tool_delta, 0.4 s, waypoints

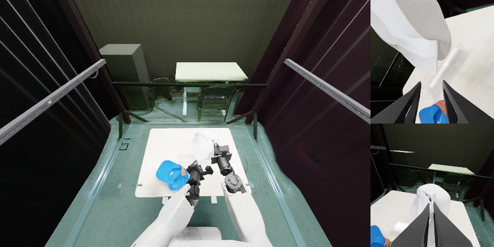R 173 569 357, -16 10 98, 98 -8 17, 7. L 82 729 317, 25 42 87, 52 70 -48, 41. Base. Camera 913, 0 74 68, 100 0 0

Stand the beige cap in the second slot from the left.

R501502501498500498493 L502502503500500500501 B500500500
